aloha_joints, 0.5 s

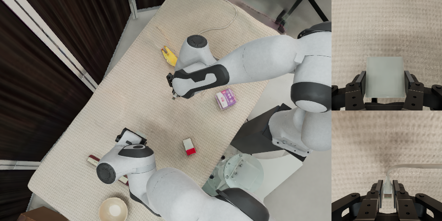R joints 14 16 1 -138 42 150 21, 467 -93 60, -3 34 -94, -100 -3 2, 13. L joints -7 12 4 -140 -51 146 80, 481 171 85, 6 -43 -90, -99 -10 -1, 47. Camera 329 187 1279, 11 -15 -98, -82 -58 0
[-0.121, 0.201, 0.068, -2.443, -0.883, 2.541, 1.397, 0.55, 0.244, 0.271, 0.015, -2.414, 0.731, 2.626, 0.366, 0.16]

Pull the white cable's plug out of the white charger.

[-0.055, 0.369, 0.074, -2.353, -0.902, 2.541, 1.537, 0.08, 0.213, 0.375, 0.058, -2.373, 0.832, 2.698, 0.252, 0.00]
